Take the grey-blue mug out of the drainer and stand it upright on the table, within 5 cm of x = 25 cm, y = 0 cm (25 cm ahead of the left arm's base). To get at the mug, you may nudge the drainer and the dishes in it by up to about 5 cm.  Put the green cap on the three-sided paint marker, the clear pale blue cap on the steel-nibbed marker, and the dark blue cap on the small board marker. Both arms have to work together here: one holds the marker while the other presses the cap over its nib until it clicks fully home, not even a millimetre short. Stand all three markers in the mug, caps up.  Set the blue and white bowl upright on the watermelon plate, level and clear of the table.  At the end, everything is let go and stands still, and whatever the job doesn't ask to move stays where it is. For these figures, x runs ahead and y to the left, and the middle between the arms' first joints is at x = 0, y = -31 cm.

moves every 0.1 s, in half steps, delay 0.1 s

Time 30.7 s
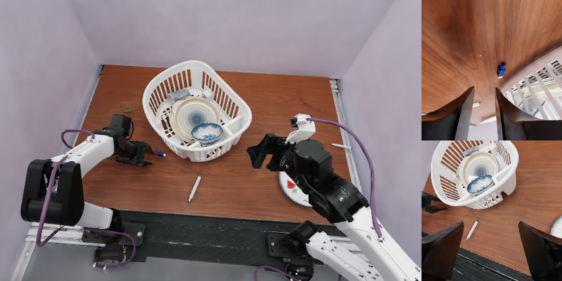C561 R537658332467541585591538517088 L444716351521595523518474595033

L507496525486482493500
L506496519486484493500
L507498516484486494500
L509498516484486494500
L508496514487488495500
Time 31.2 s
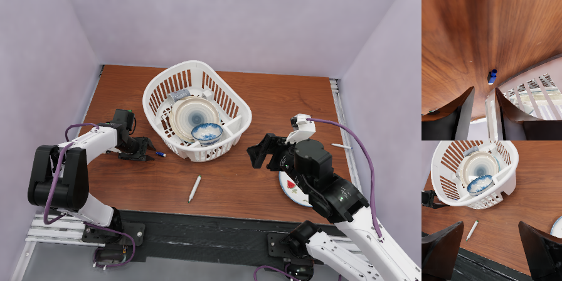C561 R537658332467541585591538517088 L445718355520596518509480598033

L508492507489492496500
L505490502492494497500
L504488500494496496500
L504490500494496496500
L504490500495498498500
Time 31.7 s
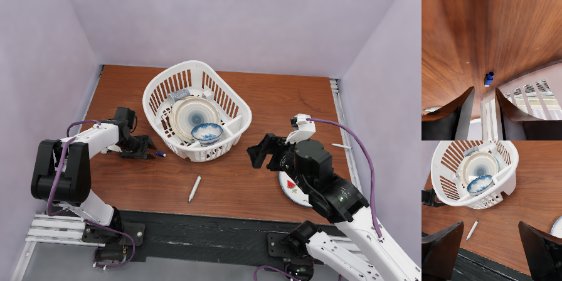C561 R537658332467541585591538517088 L445718356521597516506483598033

L504492500
L504496498
L503500497
hold
hold
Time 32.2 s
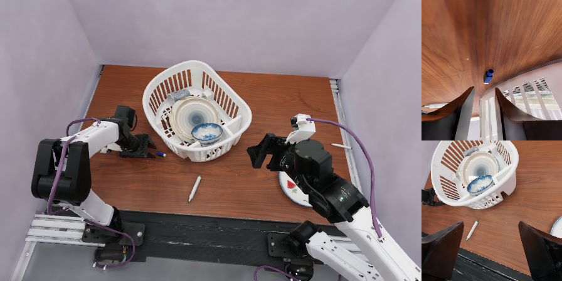C561 R537658332467541585591538517088 L445718356521597514505485599033

hold
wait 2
L510512508
L520524515
L522536519
L516540521
